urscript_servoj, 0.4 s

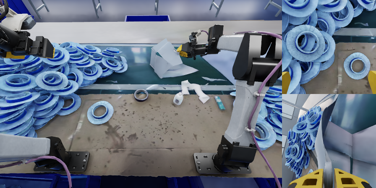R joints -6 132 103 -23 -68 16, 537 -210 157, 33 90 -30, 29 -40 -87, 8. L joints 13 77 97 -83 6 11, 278 359 319, 47 0 -88, 2 -100 0, 93. Camera -78 -8 573, 60 2 -80, 1 -100 -1
servoj([-0.1071, 2.3058, 1.8057, -0.4051, -1.1808, 0.2808]) # right
rq_move(232) # right
servoj([0.2353, 1.3511, 1.7008, -1.4420, 0.1077, 0.1957]) # left
rq_move(0) # left

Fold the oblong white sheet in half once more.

servoj([-0.1747, 2.4070, 1.8386, -0.3825, -1.1707, 0.2404]) # right
rq_move(255) # right
